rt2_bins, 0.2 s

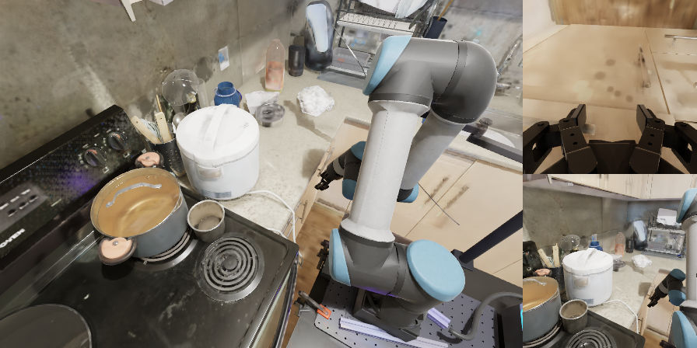R 327 -386 57, 41 -12 -91, 0 99 -13, 58. Camera 222 343 885, 32 -58 -75, -88 -48 0

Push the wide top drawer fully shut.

0 129 128 128 128 125 129 80
